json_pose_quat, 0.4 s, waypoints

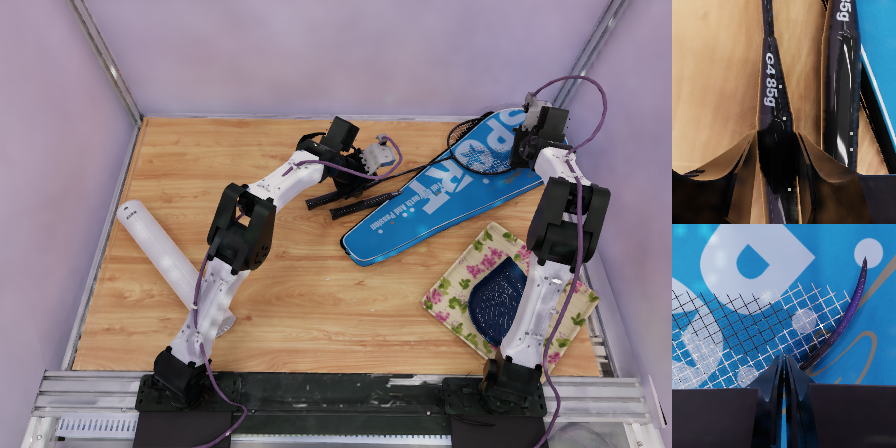R 584 -450 51, 72 -8 -69, -9 -100 2, 0. L 496 -39 31, 28 -57 -77, -94 -33 -10, 26. Camera -162 14 982, 50 0 -86, 1 -100 1
{"right": {"position": [0.584, -0.450, 0.051], "rotation": [0.026, 0.918, -0.036, 0.394], "gripper": 0.000}, "left": {"position": [0.496, -0.039, 0.031], "rotation": [0.156, 0.758, -0.558, 0.298], "gripper": 0.026}}

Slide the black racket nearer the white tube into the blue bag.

{"right": {"position": [0.576, -0.439, 0.037], "rotation": [0.014, 0.928, -0.036, 0.369]}, "left": {"position": [0.485, -0.022, 0.028], "rotation": [0.156, 0.756, -0.578, 0.265], "gripper": 0.000}}
